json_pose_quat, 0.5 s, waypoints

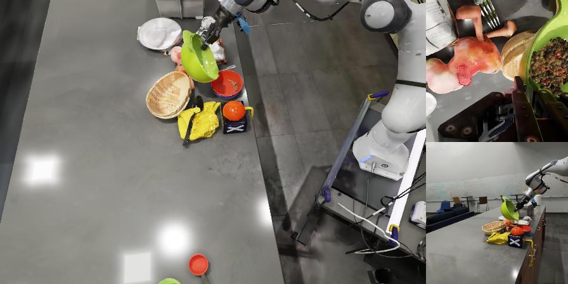R 776 52 178, 29 61 -74, -56 73 39, 5. Camera 281 767 1033, 24 -38 -89, -85 -53 0
{"arm": {"position": [0.776, 0.052, 0.178], "rotation": [0.234, -0.239, 0.901, 0.277], "gripper": 0.005}}

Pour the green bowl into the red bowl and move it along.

{"arm": {"position": [0.744, 0.039, 0.157], "rotation": [0.362, -0.243, 0.839, 0.325], "gripper": 0.000}}
